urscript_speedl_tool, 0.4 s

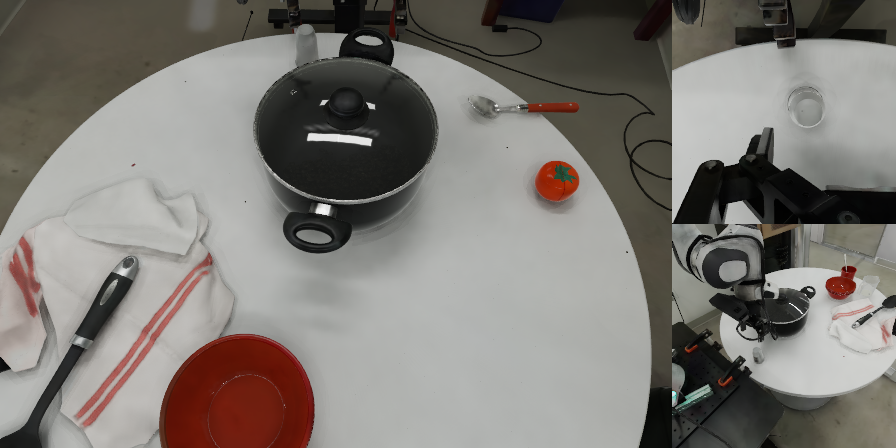R -37 428 613, -1 98 22, 100 1 0, 88. Camera 560, 0 89 46, 100 0 0

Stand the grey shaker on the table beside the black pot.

speedl(in_tool([0.008, -0.012, 0.030, -0.01, 0.01, 0.01]), a=5)
rq_move(0)
